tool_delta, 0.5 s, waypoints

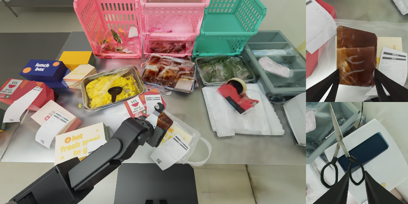R 709 368 206, 32 89 33, 74 -2 -67, 29. L 14 495 147, 41 87 27, 77 -17 -61, 61. Base. Camera 583, 0 87 49, 100 0 0

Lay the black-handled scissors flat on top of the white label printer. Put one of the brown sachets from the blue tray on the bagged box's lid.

R490529526494492511495 L488502510500498500495 B500500500
